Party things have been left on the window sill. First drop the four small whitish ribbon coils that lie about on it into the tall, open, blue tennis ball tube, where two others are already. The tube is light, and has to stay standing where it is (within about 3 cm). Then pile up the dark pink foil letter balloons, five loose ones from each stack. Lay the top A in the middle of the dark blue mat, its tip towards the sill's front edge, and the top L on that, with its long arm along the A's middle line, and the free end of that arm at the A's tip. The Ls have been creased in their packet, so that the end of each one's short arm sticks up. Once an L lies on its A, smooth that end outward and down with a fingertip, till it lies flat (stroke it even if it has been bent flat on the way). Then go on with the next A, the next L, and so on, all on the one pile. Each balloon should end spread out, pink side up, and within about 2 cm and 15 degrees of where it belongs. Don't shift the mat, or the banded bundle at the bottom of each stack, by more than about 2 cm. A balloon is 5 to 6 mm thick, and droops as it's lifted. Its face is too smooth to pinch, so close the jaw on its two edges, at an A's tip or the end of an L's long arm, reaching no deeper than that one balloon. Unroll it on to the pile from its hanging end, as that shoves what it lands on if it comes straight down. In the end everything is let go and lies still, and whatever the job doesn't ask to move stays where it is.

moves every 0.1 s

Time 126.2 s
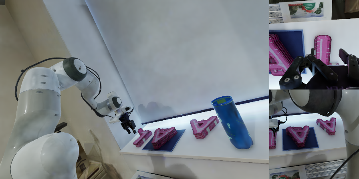C501 R458580487500600500432500573067e438455386

R497512498
R494523496
R493529495
R494530496
R498526499
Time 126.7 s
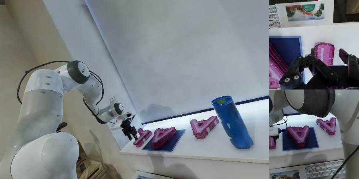C501 R455592485500600500432500573067e439458389

R501518500
R501512501
R501507502
R500506502
R500504501500501500460
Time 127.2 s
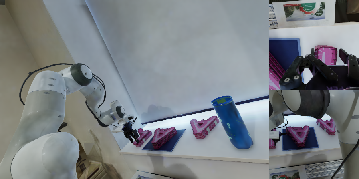C501 R455598484500600500432500573065e440461391

R501502501500501500460
R501500501500500500460
R500500501500500500460
R500500501500500500460
R500500500500500500460
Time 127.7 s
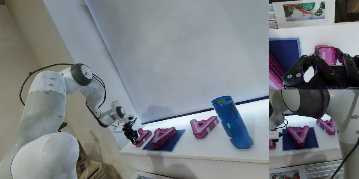C501 R456598485500600500432500574049e440461391

R500500500500500500460
R501493501
R502485502
R504469503
R505461504
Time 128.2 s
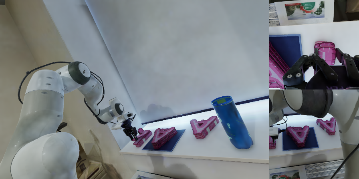C501 R457590486501600500432500574049e439459389

R511456509
R515457514
R521460520
R522462522
R520464520
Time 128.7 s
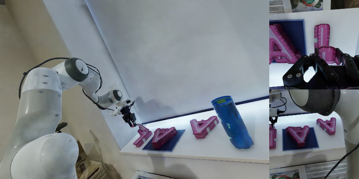C501 R467568495501600500432500574049e440456386

R516464516
R510470510
R506477507
R502491503
R500498501
